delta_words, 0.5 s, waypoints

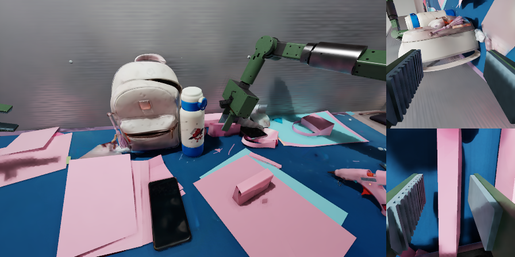R 115 344 525, -33 94 -5, -17 -1 99, 36. L -456 208 349, 91 34 25, -36 93 5, 53. Base. Head 0 34. Camera 394, 0 57 82, 100 0 0

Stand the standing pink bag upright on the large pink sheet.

R down 13 near 1 close 11 L right 0 tipaway 0 close 1 B500500500 E500500
